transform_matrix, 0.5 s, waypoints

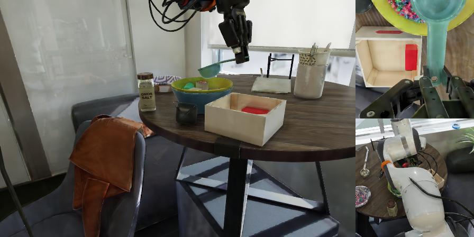R 614 -403 148, -2 -25 -97, 100 -4 -1, 21. Camera 76 -607 215, 74 57 -37, 59 -80 -5
matrix: 0.036 0.999 -0.020 0.614 0.967 -0.040 -0.253 -0.403 -0.254 -0.010 -0.967 0.148; gripper: 0.021

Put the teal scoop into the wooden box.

matrix: 0.055 0.998 -0.017 0.507 0.946 -0.057 -0.318 -0.521 -0.318 0.002 -0.948 0.148; gripper: 0.000
